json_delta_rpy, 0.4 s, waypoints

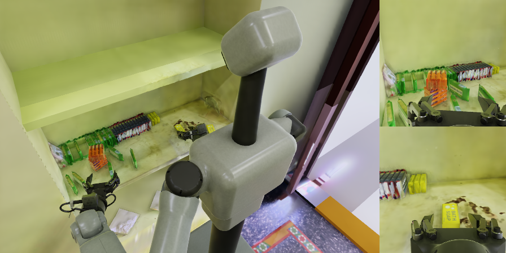R 479 -87 41, 90 -9 -43, -9 -100 0, 69. L 355 369 125, 89 -37 -27, -39 -92 0, 89. Camera -353 424 926, 62 -42 -66, -55 -83 0

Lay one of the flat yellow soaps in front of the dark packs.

{"right": {"position": {"x": 39.4, "y": -3.0, "z": -28.2}, "rotation": {"roll": 0.2, "pitch": 0.7, "yaw": 0.4}, "grip": 0.56}, "left": {"position": {"x": 0.1, "y": 0.2, "z": -0.1}, "rotation": {"roll": 0.0, "pitch": 0.0, "yaw": 0.1}, "grip": 1.00}}
